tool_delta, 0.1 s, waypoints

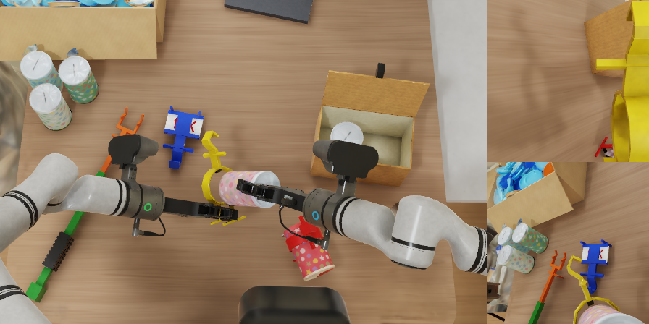R 26 1107 349, -60 68 42, 78 62 9, 57. L -38 1203 332, 78 63 5, 62 -75 -22, 40. Camera 1324, 0 94 34, 100 0 0

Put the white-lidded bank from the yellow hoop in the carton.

R502501500499501501482 L500500500500500500460
